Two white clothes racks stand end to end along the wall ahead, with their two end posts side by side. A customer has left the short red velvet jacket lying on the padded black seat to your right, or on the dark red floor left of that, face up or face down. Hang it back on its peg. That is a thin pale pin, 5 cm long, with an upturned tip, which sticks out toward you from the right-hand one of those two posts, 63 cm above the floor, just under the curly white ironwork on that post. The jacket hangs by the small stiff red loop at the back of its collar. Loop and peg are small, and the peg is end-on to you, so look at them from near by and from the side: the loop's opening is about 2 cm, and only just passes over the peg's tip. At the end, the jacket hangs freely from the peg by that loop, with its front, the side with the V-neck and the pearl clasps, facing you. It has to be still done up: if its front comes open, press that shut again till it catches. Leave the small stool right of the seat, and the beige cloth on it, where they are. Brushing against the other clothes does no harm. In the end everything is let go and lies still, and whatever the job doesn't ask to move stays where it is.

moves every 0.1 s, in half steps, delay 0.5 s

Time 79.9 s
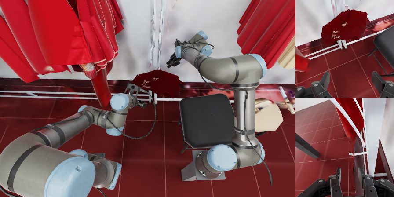C561 R535748459430568478497528596040 L482734376521584550592500460087

hold
hold
hold
hold
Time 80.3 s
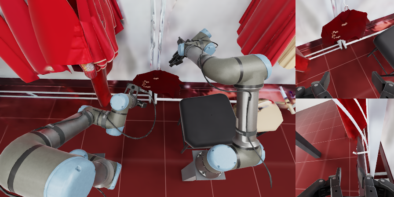C561 R537745458430568478497528596040 L482734376521584550592500460087

hold
hold
hold
hold
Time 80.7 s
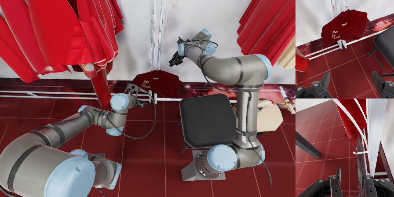C561 R537745458430568478497528596040 L482734376521584550592500460087

hold
hold
hold
hold
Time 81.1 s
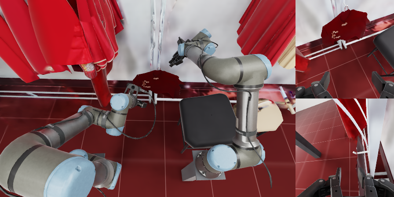C561 R537745458430568478497528596040 L482734376521584550592500460087

done
